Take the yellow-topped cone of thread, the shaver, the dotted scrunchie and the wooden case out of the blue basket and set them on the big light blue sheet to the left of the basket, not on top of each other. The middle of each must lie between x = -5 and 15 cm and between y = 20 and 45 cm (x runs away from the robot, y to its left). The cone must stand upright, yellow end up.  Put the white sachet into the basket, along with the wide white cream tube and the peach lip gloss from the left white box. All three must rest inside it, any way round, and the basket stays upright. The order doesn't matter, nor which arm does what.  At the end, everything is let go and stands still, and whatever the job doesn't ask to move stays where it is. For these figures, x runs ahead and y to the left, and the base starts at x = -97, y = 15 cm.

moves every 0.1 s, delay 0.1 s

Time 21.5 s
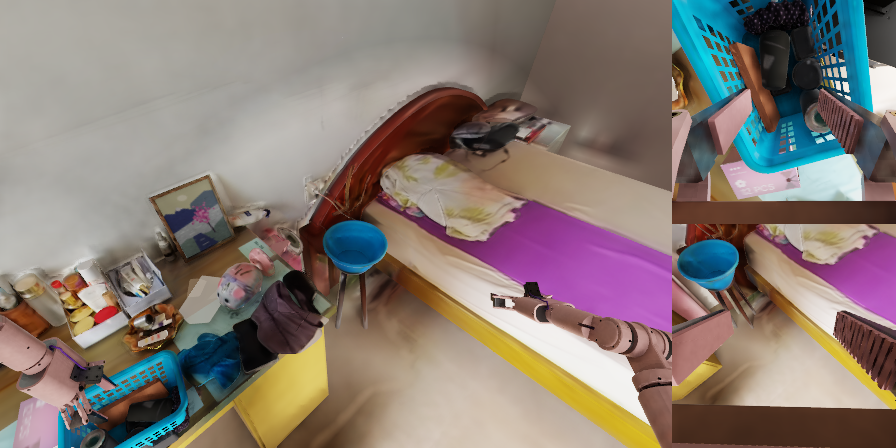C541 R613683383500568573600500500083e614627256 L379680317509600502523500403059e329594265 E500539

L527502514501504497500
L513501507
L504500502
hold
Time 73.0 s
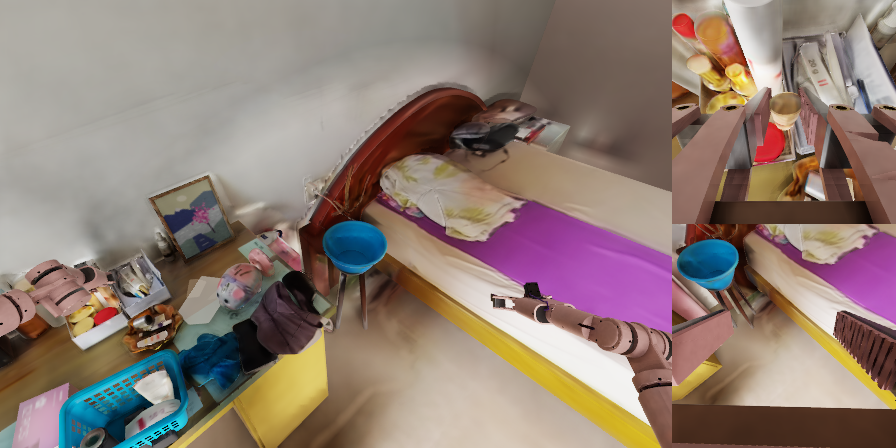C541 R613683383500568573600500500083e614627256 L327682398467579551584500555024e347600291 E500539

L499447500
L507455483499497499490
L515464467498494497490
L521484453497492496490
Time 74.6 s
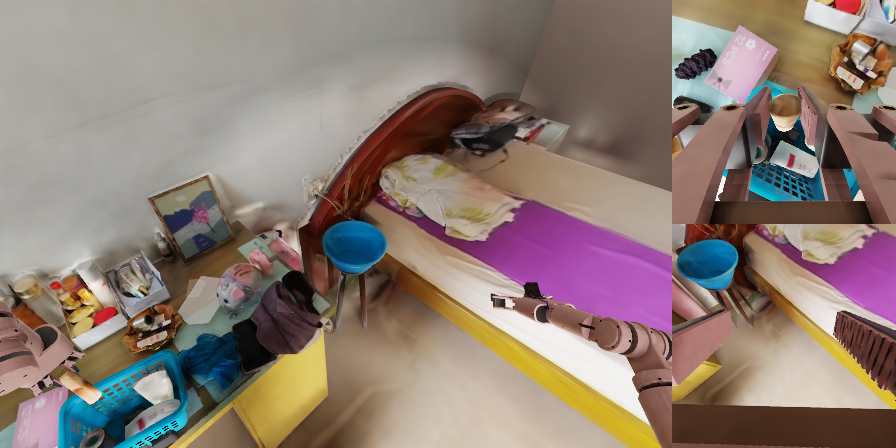C541 R613683383500568573600500500083e614627256 L360664322466592520548499588024e349614262 E500539

L503548492502500506490
L499548496503500508490e511507480
L500545497503500507490
L500534497501500504490
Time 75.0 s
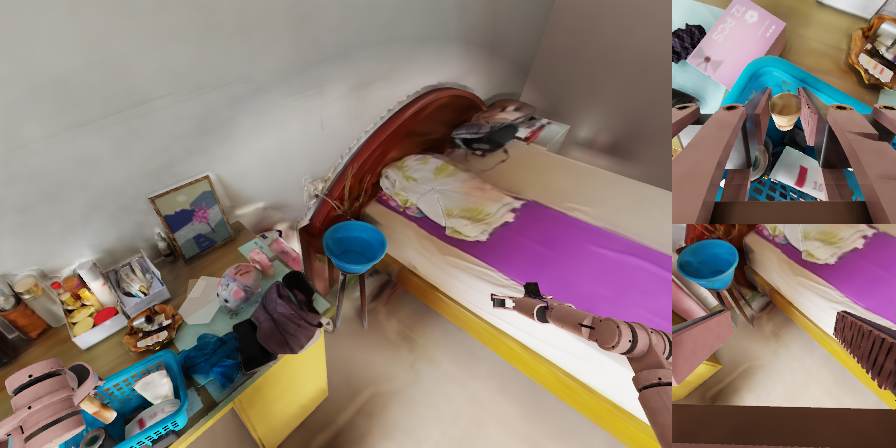C541 R613683383500568573600500500083e614627256 L362684319458587524547498588024e353618252 E500539

L500523498500500503490
L500517500
L500515499
L499508499500500500514
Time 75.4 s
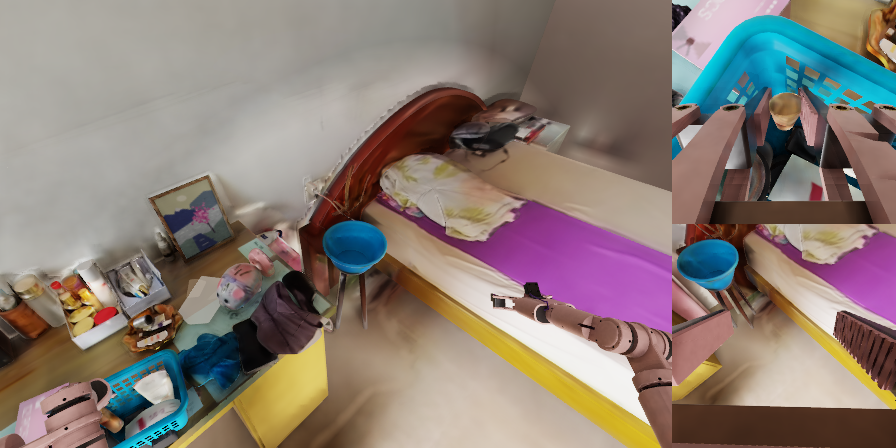C541 R613683383500568573600500500083e614627256 L362694318455586524547500588024e356619251 E500539

L500502500500500500511
L500500500500500500510
hold
hold
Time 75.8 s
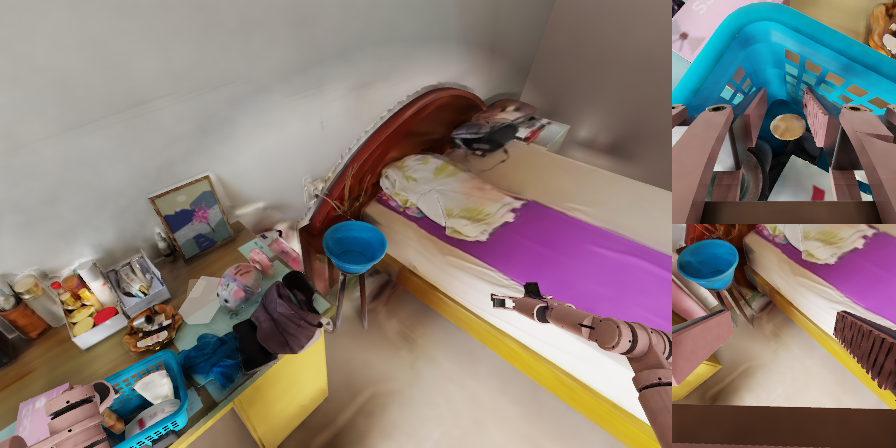C541 R613683383500568573600500500083e614627256 L362695318455586524547500588033e356619251 E500539

hold
hold
hold
hold
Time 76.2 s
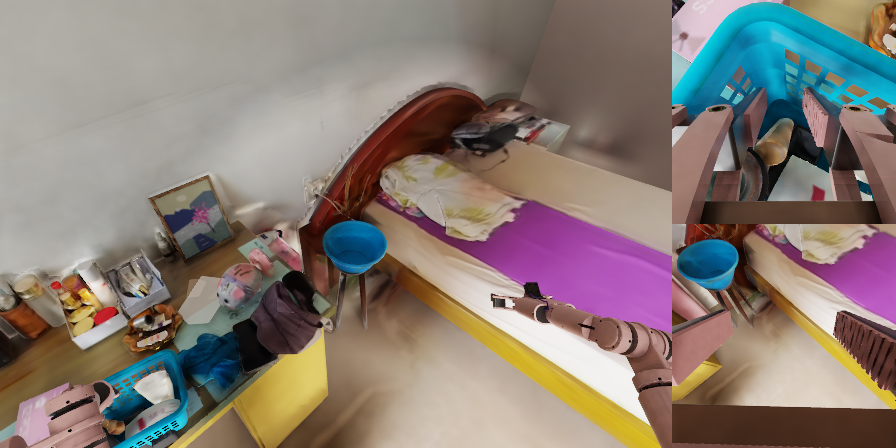C541 R613683383500568573600500500083e614627256 L362695318455586524547500588033e356619251 E500539

hold
L505491498
L510482496
L510475496498500494500
L508470497495500490500
L502464499493500486500
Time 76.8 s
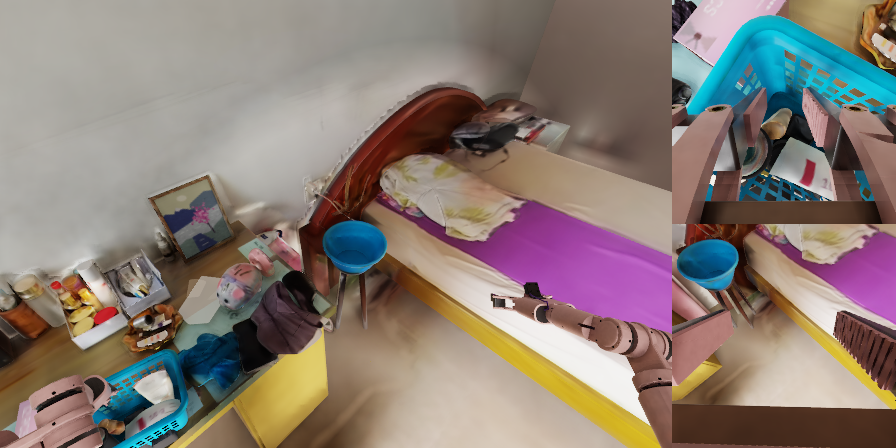C541 R613683383500568573600500500083e614627256 L365687315460589521547500588033e355619251 E500539

L502461501492500482500
L500469502494500486500
L499477503496500490500
L499489502497499495500
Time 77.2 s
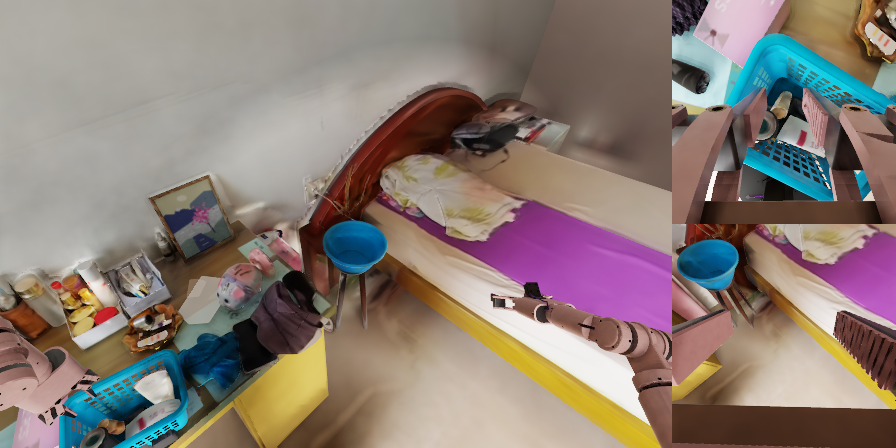C541 R613683383500568573600500500083e614627256 L366674315480597511547500588033e350615255 E500539

L499496503
hold
hold
hold
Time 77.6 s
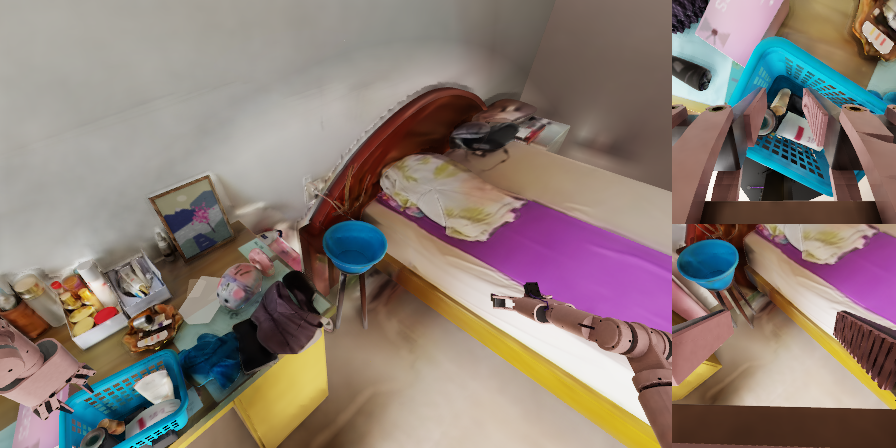C541 R613683383500568573600500500083e614627256 L366672315482598509546500589033e349614258 E500539

hold
hold
hold
hold
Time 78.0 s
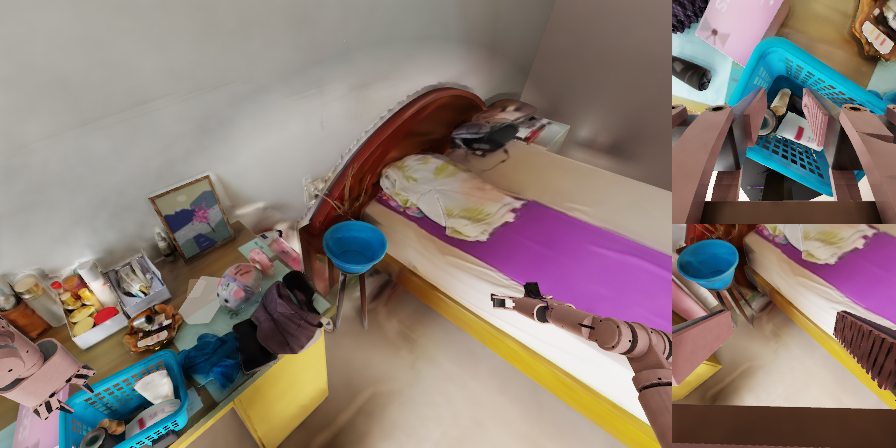C541 R613683383500568573600500500083e614627256 L366672315482598509546500589033e349614258 E500539

hold
hold
hold
hold
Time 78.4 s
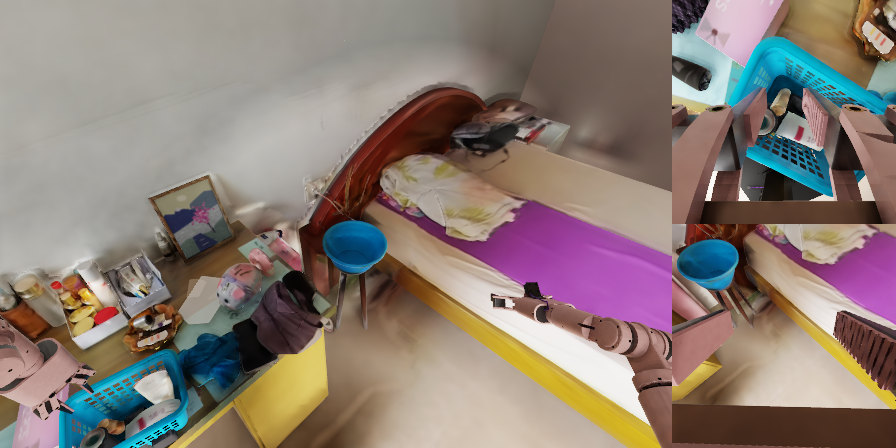C541 R613683383500568573600500500083e614627256 L366672315482598509546500589033e349614258 E500539

hold
hold
hold
hold
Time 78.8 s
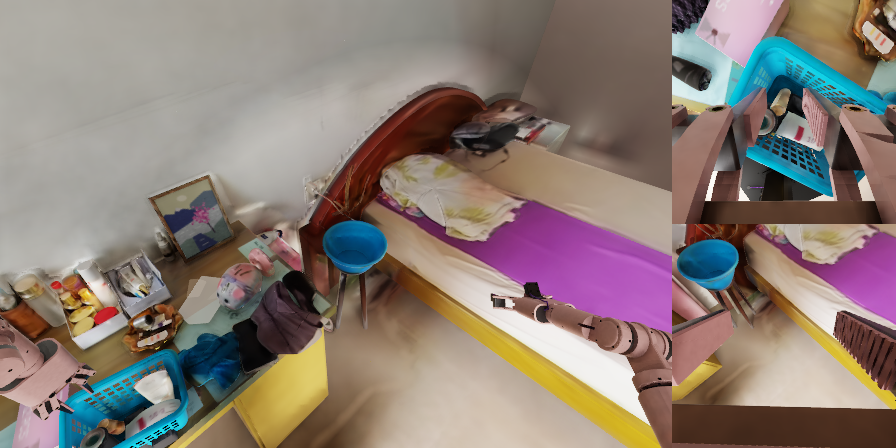C541 R613683383500568573600500500083e614627256 L366672315482598509546500589033e349614258 E500539

done
